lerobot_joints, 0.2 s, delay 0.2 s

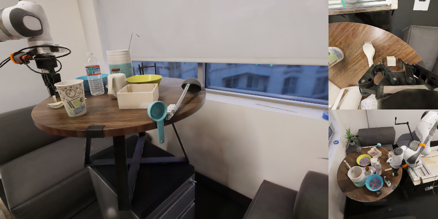R joints 27 -14 3 -139 0 123 33, 383 222 35, -1 -3 -100, 3 100 -3, 53. Camera 95 -598 223, 73 57 -37, 60 -80 -6
{"j1.pos": 27.3, "j2.pos": -14.2, "j3.pos": 3.1, "j4.pos": -139.2, "j5.pos": -0.3, "j6.pos": 122.8, "j7.pos": 33.3, "grip.pos": 60}

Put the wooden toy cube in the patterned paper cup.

{"j1.pos": 27.4, "j2.pos": -13.7, "j3.pos": 2.4, "j4.pos": -139.8, "j5.pos": 0.7, "j6.pos": 125.1, "j7.pos": 31.2, "grip.pos": 60}
